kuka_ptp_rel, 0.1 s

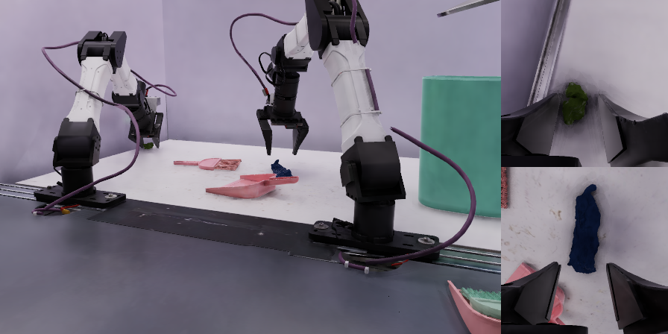R joints 36 123 103 -48 1 5, 380 -25 71, 30 20 -93, 52 -86 -2, 60. L joints 23 134 94 3 7 5, 562 517 20, 78 19 -60, 24 -97 1, 50. Camera -676 -364 280, 90 37 -23, 38 -93 0

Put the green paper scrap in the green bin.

R: PTP_REL {A1 0.04, A2 0.00, A3 -0.04, A4 0.05, A5 0.04, A6 -0.03}
R: GRIP(60.1)
L: PTP_REL {A1 0.14, A2 -0.08, A3 -0.20, A4 -0.09, A5 -0.17, A6 0.03}
L: GRIP(50.2)
